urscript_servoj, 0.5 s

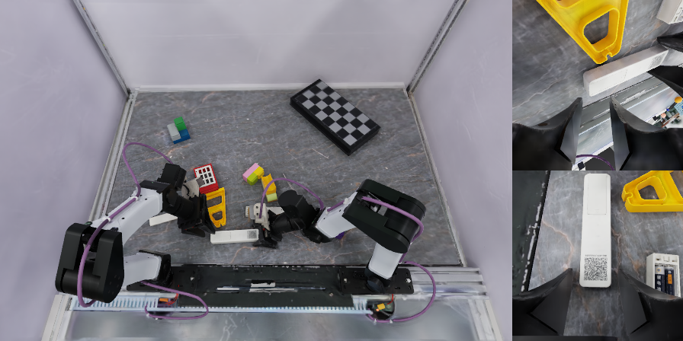R joints 55 102 27 40 -34 -20, 134 41 19, -7 88 -46, 100 8 -1, 56. L joints -11 71 31 -42 28 -18, 137 184 50, 2 -50 -87, 7 -86 50, 33. Camera -161 7 953, 49 3 -87, 1 -100 -3
servoj([0.9671, 1.7729, 0.4701, 0.7038, -0.5950, -0.3513]) # right
rq_move(85) # right
servoj([-0.1948, 1.2371, 0.5462, -0.7417, 0.4963, -0.3073]) # left
rq_move(153) # left

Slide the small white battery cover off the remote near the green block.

servoj([0.9695, 1.7710, 0.4782, 0.6986, -0.5934, -0.3451]) # right
rq_move(180) # right
servoj([-0.1948, 1.2371, 0.5462, -0.7434, 0.4963, -0.3073]) # left
rq_move(156) # left
